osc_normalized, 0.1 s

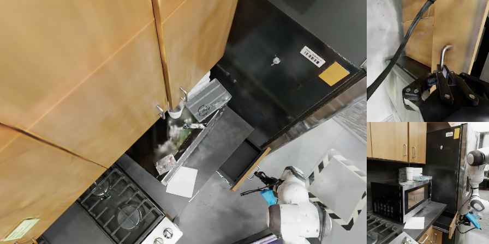R 420 -160 -91, 62 27 -74, 66 32 67, 11. Camera 437 300 1589, 26 -10 -96, -37 -93 0

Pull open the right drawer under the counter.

[0.000, 0.000, 0.000, -0.002, -0.003, -0.001, 1.00]
